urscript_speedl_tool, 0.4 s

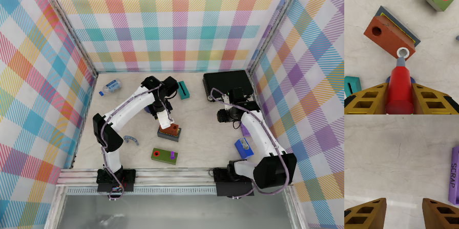R 268 798 443, -5 93 37, 99 0 13, 39. L -61 749 427, 3 100 6, -92 5 -39, 23. Camera 967, -1 87 50, 100 1 0

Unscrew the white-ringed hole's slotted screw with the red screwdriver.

speedl(in_tool([0.000, 0.000, 0.000, 0.00, 0.00, 0.00]), a=5) # right
rq_move(145) # right
speedl(in_tool([0.000, 0.000, 0.001, 0.00, 0.00, 0.01]), a=5) # left
rq_move(255) # left
